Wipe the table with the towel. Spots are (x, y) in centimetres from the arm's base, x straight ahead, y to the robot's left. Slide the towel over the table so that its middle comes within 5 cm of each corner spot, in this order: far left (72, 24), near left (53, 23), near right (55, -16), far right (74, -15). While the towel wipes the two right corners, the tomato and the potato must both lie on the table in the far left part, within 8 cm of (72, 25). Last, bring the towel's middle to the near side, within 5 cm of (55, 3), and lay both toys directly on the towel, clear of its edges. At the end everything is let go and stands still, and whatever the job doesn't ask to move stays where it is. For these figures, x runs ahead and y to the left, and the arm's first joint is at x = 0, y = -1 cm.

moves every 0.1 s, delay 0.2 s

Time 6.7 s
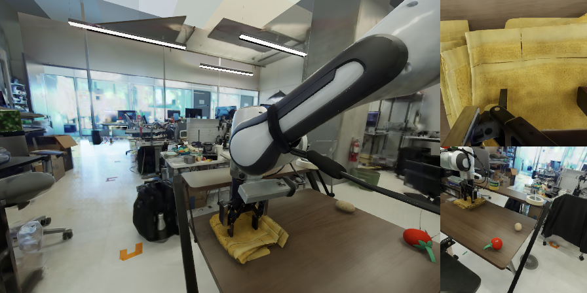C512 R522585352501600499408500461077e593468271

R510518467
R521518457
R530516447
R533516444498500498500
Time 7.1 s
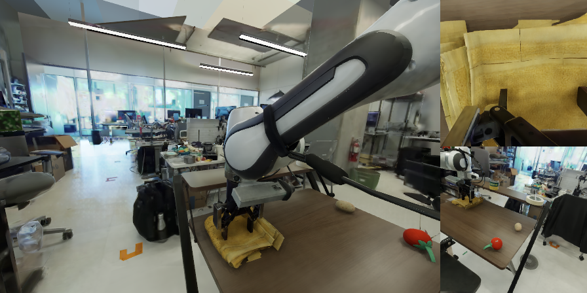C512 R518585349499600501408500462077e592467269

R539515439497499497500
R543514436497499497500
R543513440497500497500
R544513437497500497500
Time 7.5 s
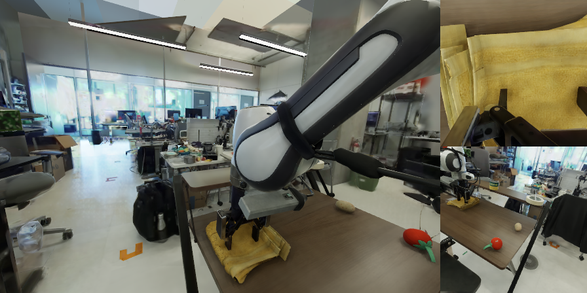C512 R521585340498600502408499462077e591455267

R545512436497500497500
R542511440497499497500
R543511438497499497500
R543510437498499498500
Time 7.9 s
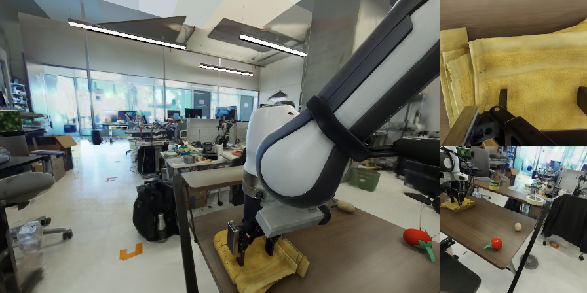C512 R527585329498600502407499462077e592445264

R540510442
R539510441
R539509442498499498500
R536509447498499498500
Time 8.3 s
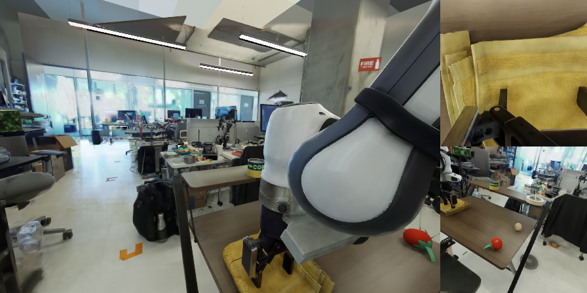C512 R533585317498600501407499462078e593437260

R532508453498499498500
R526497464
R521486473
R518465484
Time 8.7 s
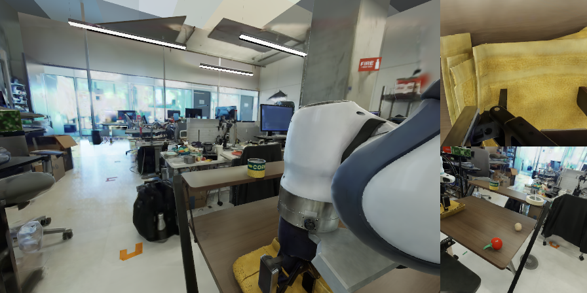C512 R539585308499600501407499462077e594432257

R516447495
R518435512
R522430525
R521447519
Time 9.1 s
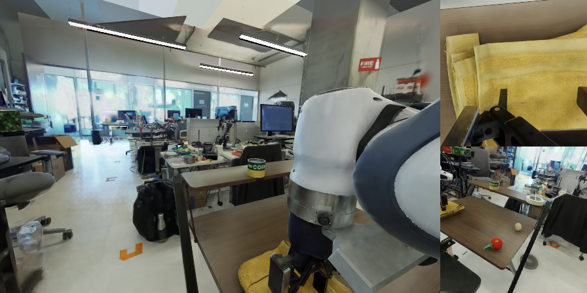C512 R542580306500600500407500463077e596426255

R518469508499497500500
R513489496499496500500
R509501489499496500500
R500500500500500500500
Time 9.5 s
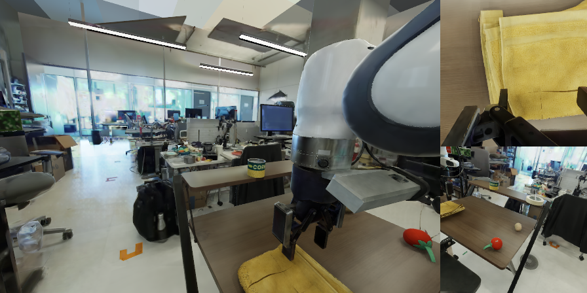C512 R545565314500600500406500465077e603418254

R500500500
hold
hold
hold
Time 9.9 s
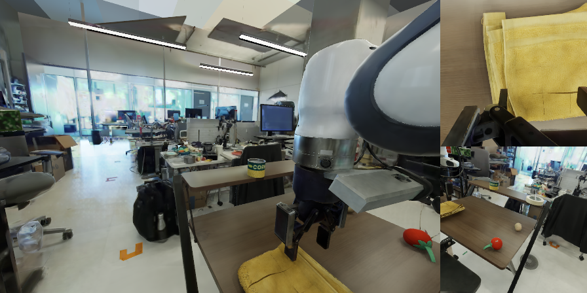C512 R546565314500600500406500465077e603418254

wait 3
R512500503500502500500
R525500507500504500500
R546500514500506500500
R562498519500507500500
R575495522500507501500
R581492522500506502500
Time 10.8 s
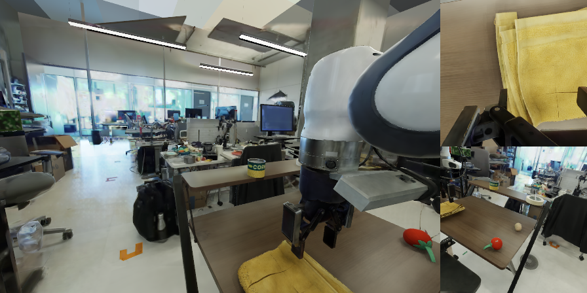C512 R553567317502600499405501470077e605418255

R582489521500505502500
R582488519501505502500
R580488518501505502505
R579489517501505502505
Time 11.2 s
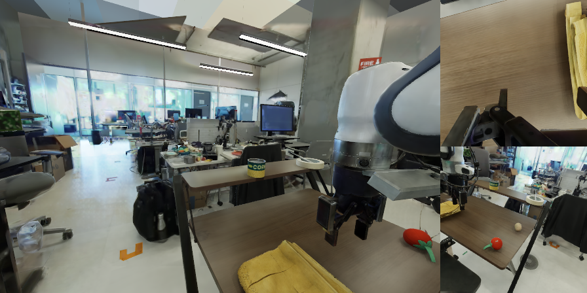C512 R576568326502600499402502479077e614416260

R578489518501504502508
R578490519501504502500
R577490519501504502506
R577491520501505502500
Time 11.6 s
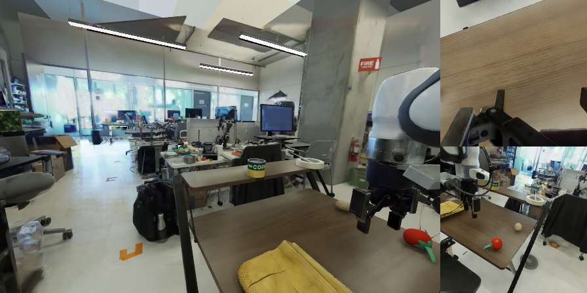C512 R601567333502600499401502487084e624414263

R575492520501505502500
R573494520501505502500
R560502518501504502500
R548511517501504502500
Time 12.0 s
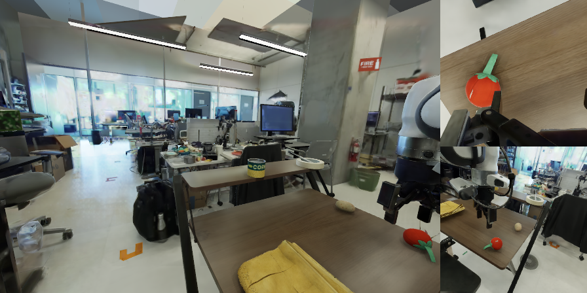C512 R626566340502600499400502495089e633413266

R527518512
R512523509
R501518507
R497512507
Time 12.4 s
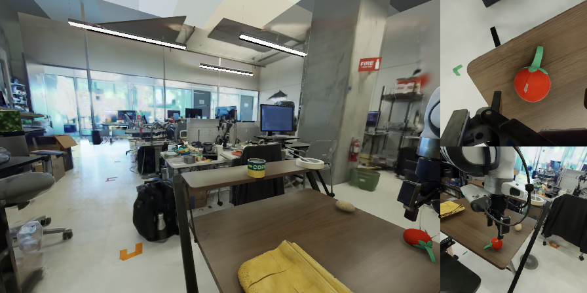C512 R642568343501600498400501501089e640415269

R497505507502498502500
R498501507502498501500
R499499506502498501500
R500499505
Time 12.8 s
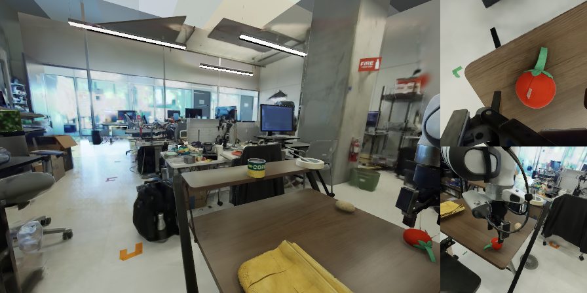C512 R642572343501600498400501501089e640418271

R500500504
R500501502
hold
hold
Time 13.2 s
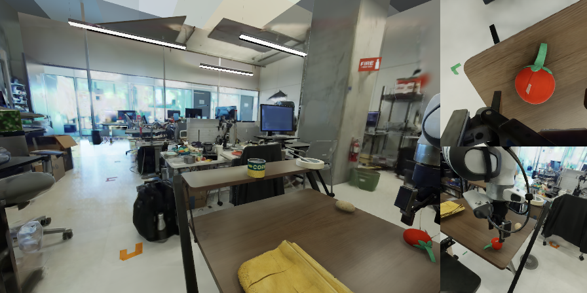C512 R642572344501600499400501500089e640418271

hold
hold
hold
hold
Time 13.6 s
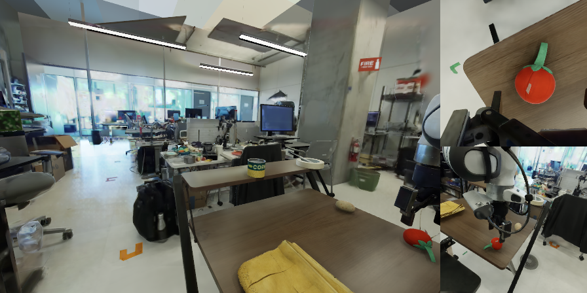C512 R642572345500600500400500499089e640418272

R500508501
R501516501
R501523501
R501527502
R501525502
R501521502
R500514502
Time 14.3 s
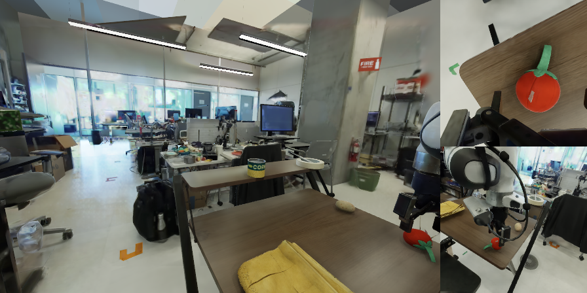C512 R642578344500600500400500500089e640422274

R500509502
R500504502
R500501502
R500500501500500500460
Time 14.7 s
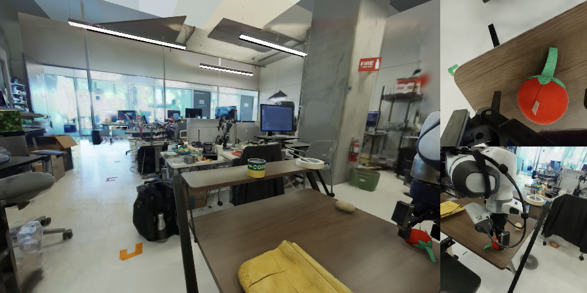C512 R642583345500600500400500500089e640425277

R500499501500500500460
R500499500500500500460
R500500500500500500460
R500500499499500500460
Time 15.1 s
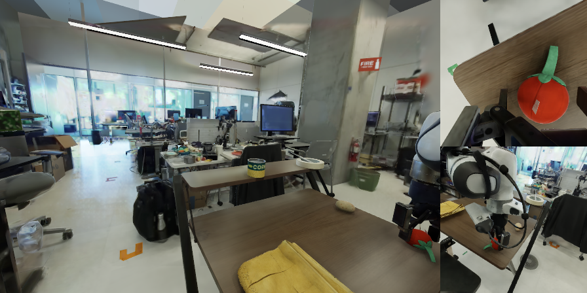C512 R642583345500600500400500500072e640426277

R500500499499500500460
R500500499499500500460
R500500499499500500460
R500500499499500500460
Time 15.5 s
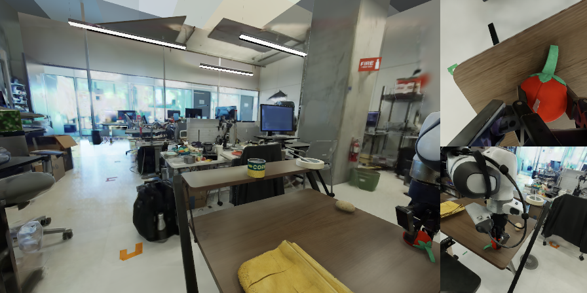C512 R642583345500600500400500500042e640426277

R500500499499500500460
hold
hold
hold
hold
